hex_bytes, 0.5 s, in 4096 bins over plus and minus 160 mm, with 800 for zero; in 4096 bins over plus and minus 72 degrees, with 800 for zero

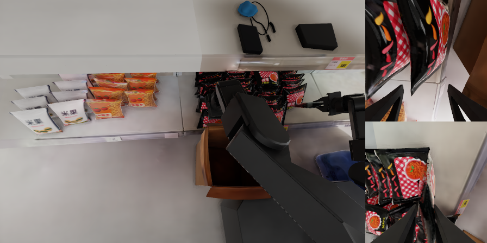R 741 676 387, -10 90 43, 21 44 -87, 23. L 194 693 327, -11 99 6, 13 7 -99, 63. Camera 820, 9 93 37, 100 -10 0

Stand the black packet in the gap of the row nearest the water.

7F681E87D7A07E67BFCEF8008008008008008005E1
